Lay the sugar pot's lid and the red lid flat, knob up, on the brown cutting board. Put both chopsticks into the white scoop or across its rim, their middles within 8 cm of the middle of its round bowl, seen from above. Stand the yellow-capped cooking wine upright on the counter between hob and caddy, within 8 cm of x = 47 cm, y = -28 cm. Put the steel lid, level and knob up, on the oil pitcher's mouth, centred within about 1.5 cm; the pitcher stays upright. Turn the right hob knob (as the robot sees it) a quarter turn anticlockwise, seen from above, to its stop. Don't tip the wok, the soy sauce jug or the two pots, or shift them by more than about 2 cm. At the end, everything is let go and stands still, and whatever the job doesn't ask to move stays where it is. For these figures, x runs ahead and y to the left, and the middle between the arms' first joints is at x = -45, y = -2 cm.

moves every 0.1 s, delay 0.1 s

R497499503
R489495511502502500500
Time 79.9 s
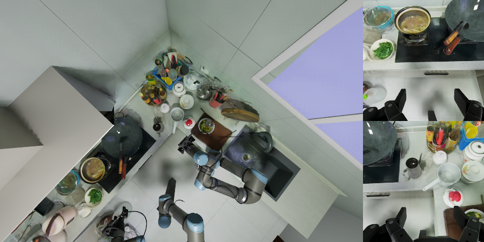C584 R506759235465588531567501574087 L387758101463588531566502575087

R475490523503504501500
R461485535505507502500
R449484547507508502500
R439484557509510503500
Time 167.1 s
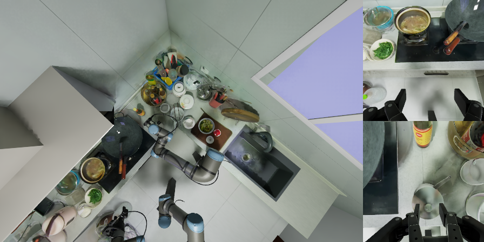C584 R441809266485598514567500574040 L387758101463588531566502575087

R499483500
R500484500
R500484500
R499484500
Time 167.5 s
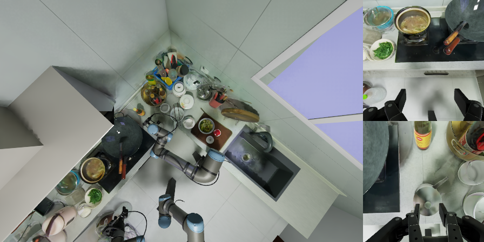C584 R441804266485598514567500574040 L387758101463588531566502575087

R499489500
R499495500
hold
hold
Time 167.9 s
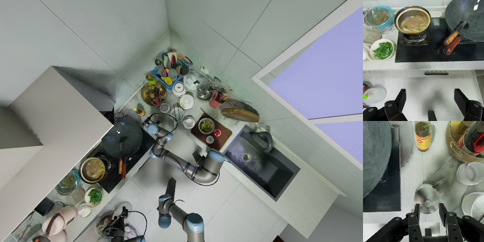C584 R441800266485598514567500574040 L387758101463588531566502575087

L499501501
L494502503502497499500
L488505507505494497500
L481509510508491495500
L477513514510489494500
L473516517511487493500
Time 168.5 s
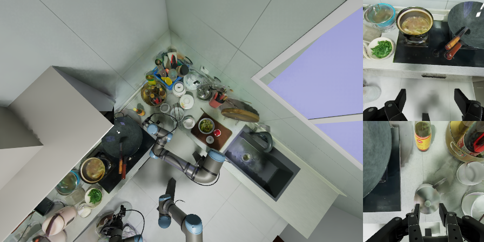C584 R441800266485598514567500574040 L383760103464587533560494580087

L470519520513484491500
L468522523514483490500
L468525525515482488500
L469527527515482487500
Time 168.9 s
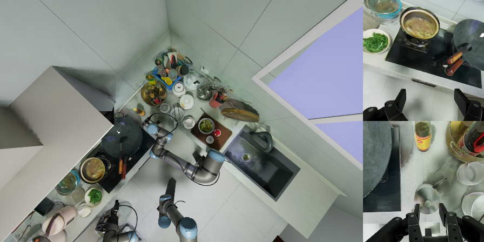C584 R441800266485598514567500574040 L372767111466585541542475587087

L470529527515481486500
L472531528515481485500
L475532528514481485500
L478532528514482484500
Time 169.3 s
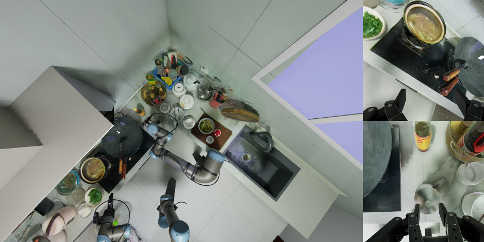C584 R441800266485598514567500574040 L361777121470582549514453587087

L481531527513483485500
L484529525512485485500
L488527523510486486500
L491524520508488488500
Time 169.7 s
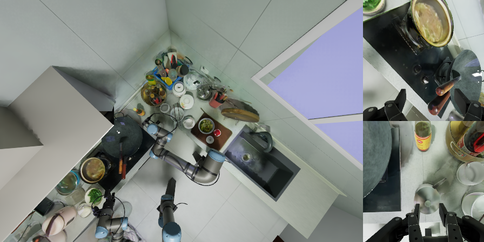C584 R441800266485598514567500574040 L354788130474579556486440579087

L493521516507490490500
L495516512505493492500
L497510507503496495500
L500504504
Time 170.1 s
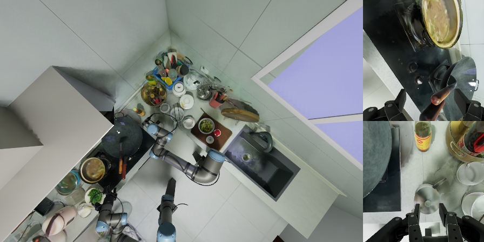C584 R441800266485598514567500574040 L351795135477577559470436571087

hold
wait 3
L499501501501500499500
L498505504502498497500
L497511508503495494500
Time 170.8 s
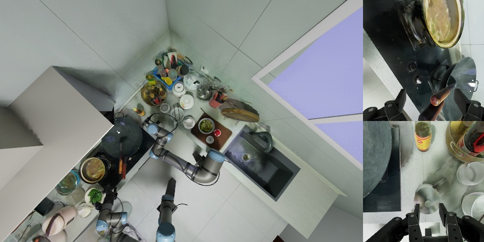C584 R441800266485598514567500574040 L351796136478577560468436570087

L496516512505492492500
L496522516507491489500
L496526519508489486500
L497531523508487483500
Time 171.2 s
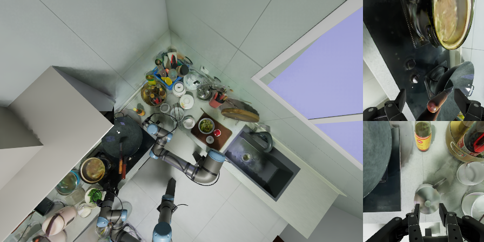C584 R441800266485598514567500574040 L350802141480575563455436562087

L499534525509486481500
L501537526509485480500
L504538526510485478500
L507539527509485477500
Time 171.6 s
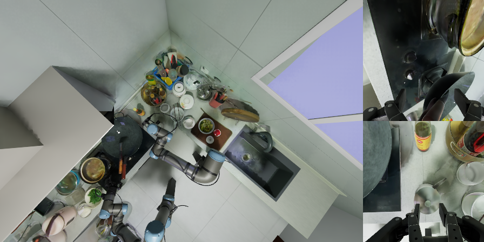C584 R441800266485598514567500574040 L350814150486571568431443545087

L509539526509486476500
L511539525508486476500
L513538523507486476500
L515535522506487477500
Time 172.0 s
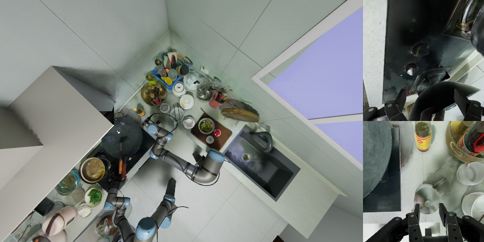C584 R441800266485598514567500574040 L353828159493567574410464524087

L516532520505489479500
L516529517505491480500
L514525514504492483500
L512520511503493486500
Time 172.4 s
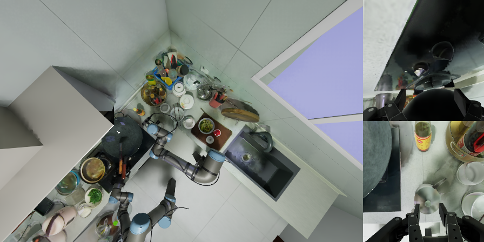C584 R441800266485598514567500574040 L358839166500562578401488510087

L510515509502495490500
L507510505501497493500
L503505502501499497500
hold
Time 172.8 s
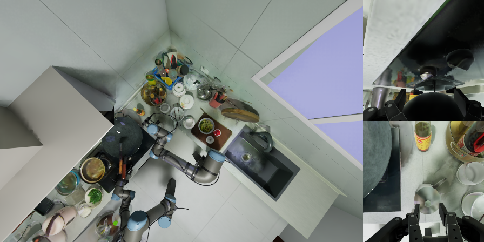C584 R441800266485598514567500574040 L361844169503560580400500504087

hold
hold
hold
L503505502500500499460
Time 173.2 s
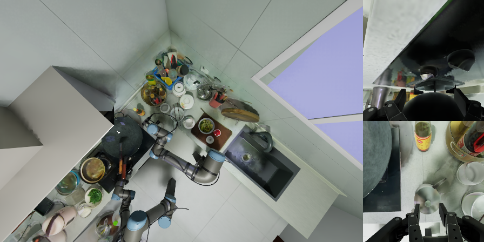C584 R441800266485598514567500574040 L362844169503560580400500504087

L507509503500500500460
L510511505500500500460
L511511504500500500460
L510512504500500499467
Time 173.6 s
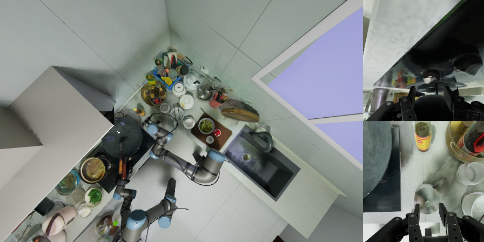C584 R441800266485598514567500574040 L364847170503560580400500504052

L511512504500500500477
L510512505500500500487
L511511505
L510511505
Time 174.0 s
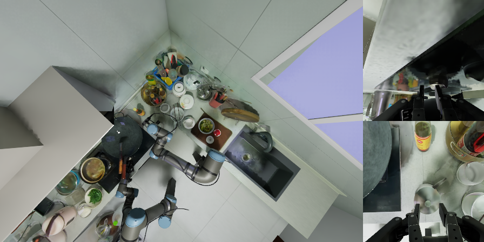C584 R441800266485598514567500574040 L368851172503560580400500504023

L509510505
L506508504
L504505506
L504504507
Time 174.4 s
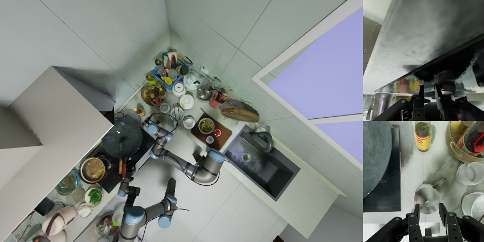C584 R441800266485598514567500574040 L370855173503560580400500504023

L503503507
L501501507
L500500507
L500500506
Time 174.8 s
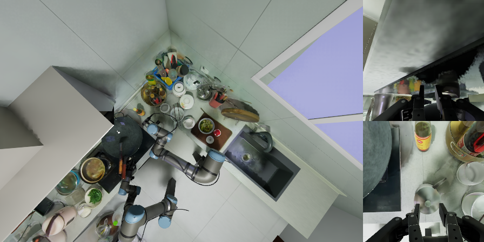C584 R441800266485598514567500574040 L371855176503560580400500504023

L500500505
L499500506
L500500505
L500500504
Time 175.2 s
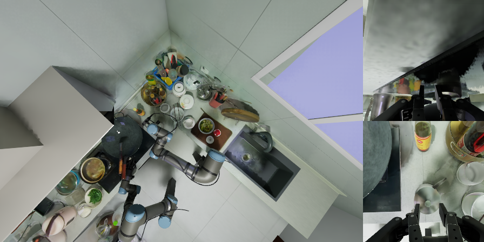C584 R441800266485598514567500574040 L371855178503560580400501504023

L500499504
L500499505
L499499505
L498499505
